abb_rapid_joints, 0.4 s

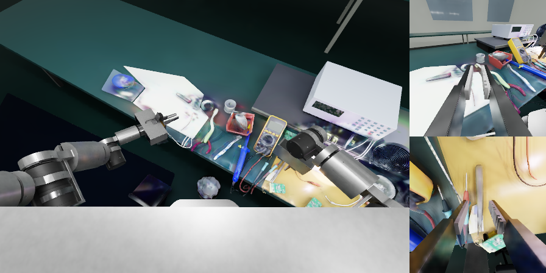R joints 119 -91 52 56 17 -80 -104, 374 -349 42, 0 0 -100, -69 -72 0, 28. L joints -115 -98 151 -6 0 -52 -19, 557 130 158, 56 -80 -22, -82 -57 1, 12. Torso joints 33. Base. Camera 83 2 870, 47 0 -88, 0 -100 0
T_ROB_R: MoveAbsJ [118.7,-91.4,52.0,55.7,16.6,-80.0,-104.3], vmax, fine, tool0;
T_ROB_R: g_MoveTo 28.4;
T_ROB_L: MoveAbsJ [-115.4,-97.7,151.2,-5.9,-0.2,-51.6,-19.4], vmax, fine, tool0;
T_ROB_L: g_MoveTo 11.9;
Set_torso [33.0];
Set_base [0.0,0.0,0.0];

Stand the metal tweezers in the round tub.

T_ROB_R: MoveAbsJ [118.8,-91.3,52.0,54.7,16.9,-79.2,-104.9], vmax, fine, tool0;
T_ROB_R: g_MoveTo 27.1;
T_ROB_L: g_MoveTo 11.5;
